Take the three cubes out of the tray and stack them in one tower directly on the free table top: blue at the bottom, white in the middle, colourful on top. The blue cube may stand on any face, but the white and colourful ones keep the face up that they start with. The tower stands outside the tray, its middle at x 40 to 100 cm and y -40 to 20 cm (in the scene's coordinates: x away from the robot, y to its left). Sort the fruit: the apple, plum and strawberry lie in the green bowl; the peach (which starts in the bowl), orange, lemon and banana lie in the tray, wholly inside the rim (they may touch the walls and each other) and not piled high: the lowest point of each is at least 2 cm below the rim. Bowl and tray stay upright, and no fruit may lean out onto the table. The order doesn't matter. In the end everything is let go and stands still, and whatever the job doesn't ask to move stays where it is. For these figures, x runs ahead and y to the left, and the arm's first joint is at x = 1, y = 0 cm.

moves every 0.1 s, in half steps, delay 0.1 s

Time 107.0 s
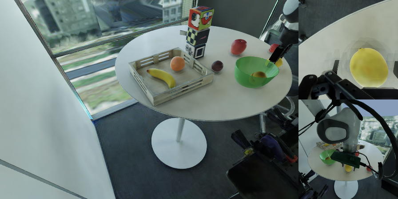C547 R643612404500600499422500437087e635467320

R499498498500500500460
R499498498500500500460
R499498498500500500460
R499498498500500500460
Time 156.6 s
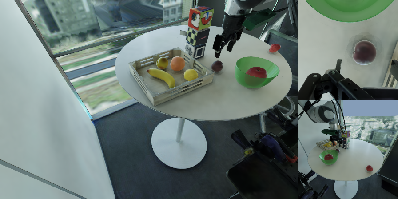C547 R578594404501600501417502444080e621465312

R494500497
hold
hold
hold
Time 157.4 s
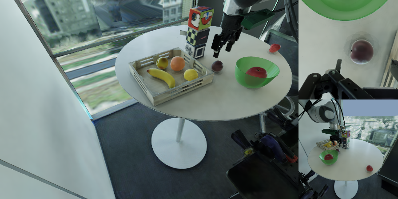C547 R576594404500600500417500445080e621466313

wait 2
R498522501
R497544504
R497560504
R496566509
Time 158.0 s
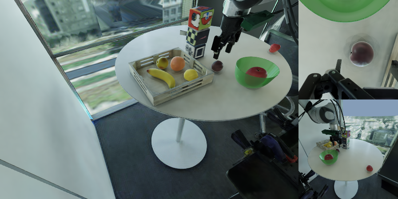C547 R577598403501600498417500444080e620467315

R496560509
R494550510
R495538512
R495528512
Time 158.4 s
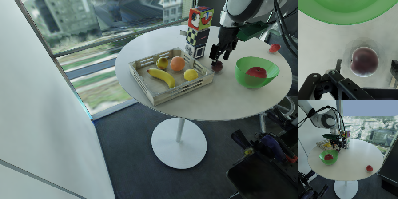C547 R577605403501600497417500444080e618469319

R495522512
R496520509
R496520509
R497522506
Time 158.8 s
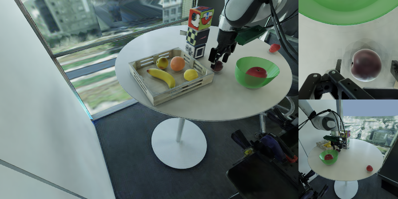C547 R577608403501600497417500444080e617471320

R497518506
R497512506
R497508506
R497504506
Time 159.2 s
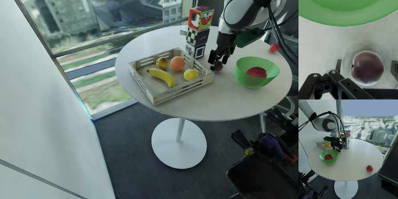C547 R577611403501600498417500444080e617471321

R497502504
hold
hold
R503502496
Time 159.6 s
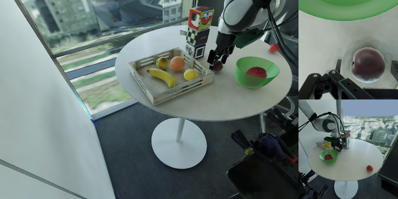C547 R576611405500600499417500444080e617472322

R502502495
R503500496
hold
hold
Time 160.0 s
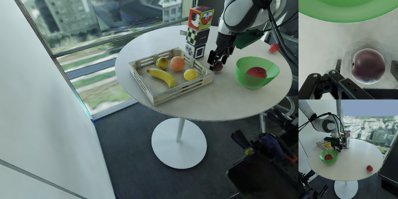C547 R576611404500600500417500444080e617472322

hold
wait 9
R501498497500500500460
R501498497500500500460
R501500497500500500460
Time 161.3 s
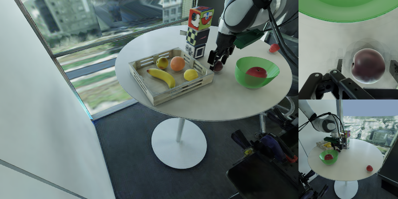C547 R576611404500600500417500444072e617472322

R501500497500500500460
R502500499500500500460
R500500500500500500460
R500500500500500500460
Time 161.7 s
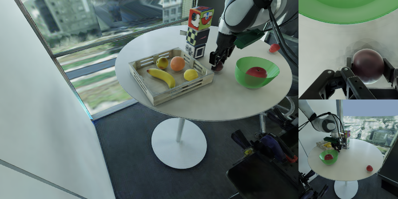C547 R576611404500600500417500444052e617471321

R500500500500500500460
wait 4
R500472500
R500442500
R506398494
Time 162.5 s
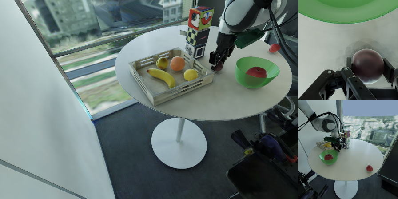C547 R576610404500600500417500444052e617471320

R514364488
R536354471
R556358457
R575406442
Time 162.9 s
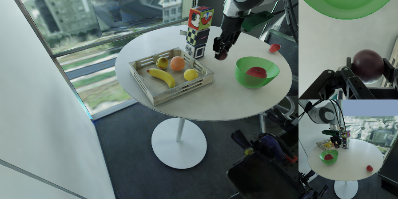C547 R577593404499600501417500444052e622465312

R587450431
R589486430
R584520433
R575538442
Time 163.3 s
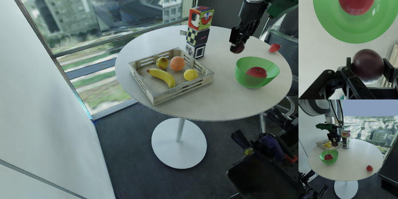C547 R589584396499600500417500444052e629459300

R563546453
R545536470
R528536484
R514534497
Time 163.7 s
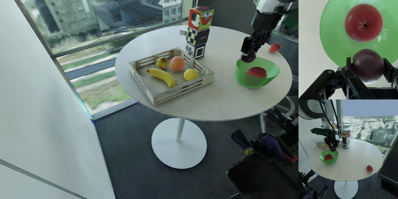C547 R597591388500600499417499444052e632458296

R508534502
R506536506
R504534511
R503528514
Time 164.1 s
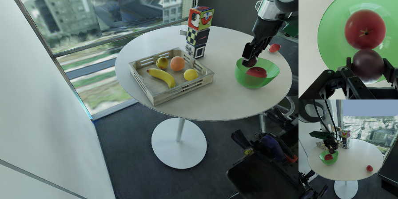C547 R599595386500600500417499444052e632458297

R503526514
R502526515
R503528514
R503530514
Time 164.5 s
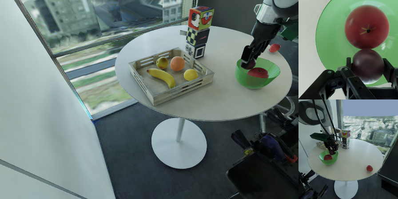C547 R599597386500600500417499444052e631459299

R502528512
R503522514
R503516514
R503510514
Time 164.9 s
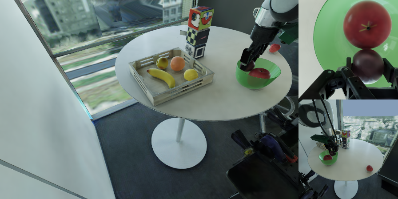C547 R599600386500600500417499444052e630459300

R502508512
R502508512
R502508512
R500506512
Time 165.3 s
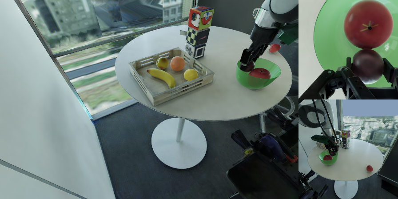C547 R599600386500600500417500444052e630460301

R499504510
R498500508
R497498506
R497498504
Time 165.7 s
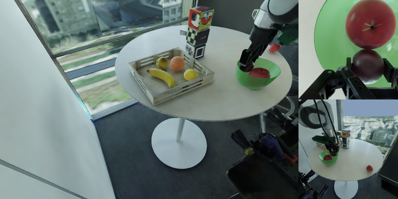C547 R599601387500600500417500444052e629460302

hold
hold
hold
hold
R501498497499500498514
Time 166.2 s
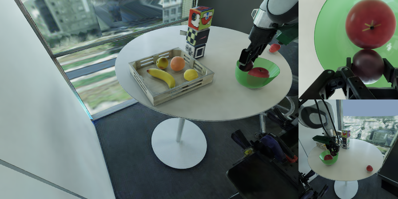C547 R599601388500600500417500444052e629460303

R501498497499500498512
R501498497499500498512
R501498497499500498506
hold
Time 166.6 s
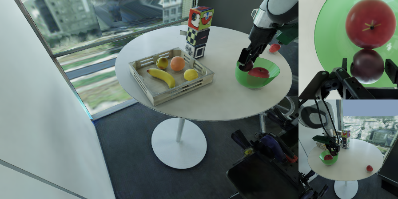C547 R599601388500600500417500444064e629460303

hold
hold
hold
hold
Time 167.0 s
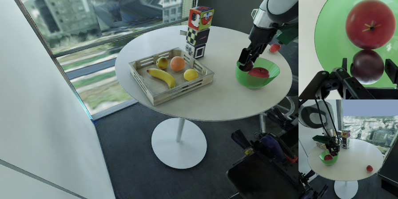C547 R599601388500600499417500444064e629460303

hold
hold
R499472498
R499446498
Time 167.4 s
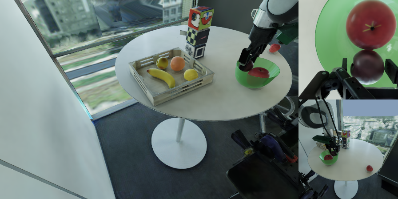C547 R599601388501600499417500444064e630460302

R513422511501510502500
R531406522501518502500
R555424538503526501500
R575450548503530501500
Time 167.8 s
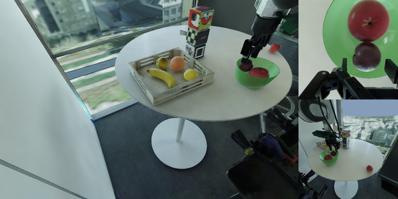C547 R600592390500600499415500448064e631459299

R583474555500530500500
R584496556500530500507
R580508561500530500507
R577518565500532500505
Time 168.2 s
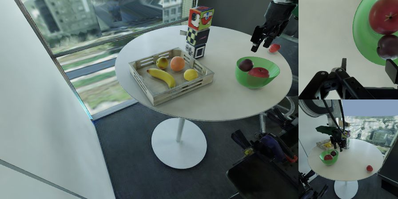C547 R612586398500600500408500461068e634458298

R552520549498522501500
R552522551498522501500
R553520555498526501500
R562520562499530503500
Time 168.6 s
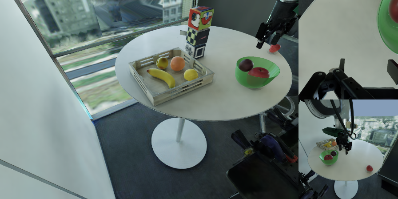C547 R622587405501600500404501473071e634460303

R548516549499524503500
R552518551499524503500
R553520555497526504500
R563520563497530504500
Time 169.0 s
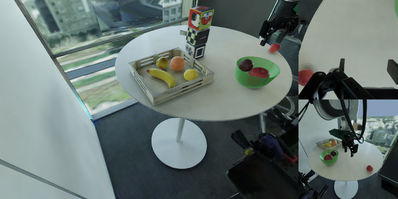C547 R631589412502600500401502484071e634462309

R549518551497522504500
R552520553499524503500
R554520557500526504500
R563520563500530504500
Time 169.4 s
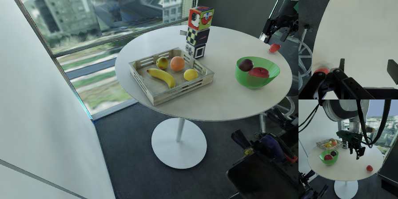C547 R640590418502600500400502496071e635465315

R550518552500522504500
R553520555499524503500
R553520558499524503500
R555520558499526503500
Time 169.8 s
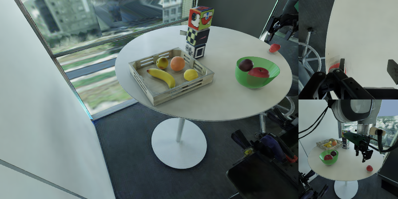C547 R649592425502600500400502508071e636468321

R548518553500522504500
R542518547500520504500
R535516542500518504500
R530514538501516502500
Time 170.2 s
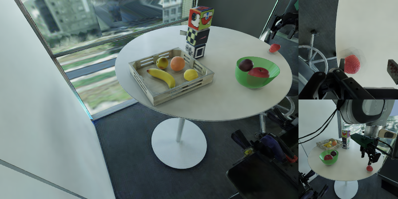C547 R656593431501600499402501518071e636472327

R526512534501514502500
R521512530502512503500
R514510522500508504500
R512510518500506504500
